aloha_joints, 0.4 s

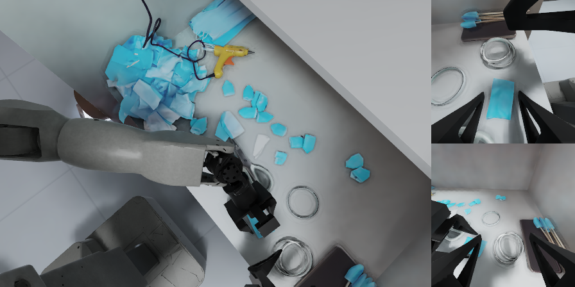R joints 32 -4 -3 126 -4 -26 0, 441 -256 112, 93 -2 -36, -1 -100 3, 89. L joints 29 22 -59 -88 3 23 51, 469 -154 24, -7 -75 -66, -99 13 -5, 62. Torso joints -310. Base. Camera 415 -45 651, 17 18 -97, 73 -68 0
[0.507, 0.390, -1.036, -1.536, 0.047, 0.393, 0.884, 0.69, 0.554, -0.074, -0.057, 2.202, -0.062, -0.447, -0.003, 0.99, -0.310, 0.000, 0.000, 0.000]

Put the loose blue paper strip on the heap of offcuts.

[0.507, 0.381, -1.042, -1.517, 0.043, 0.385, 0.877, 0.71, 0.554, -0.074, -0.057, 2.202, -0.062, -0.447, -0.003, 0.99, -0.310, 0.000, 0.000, 0.000]
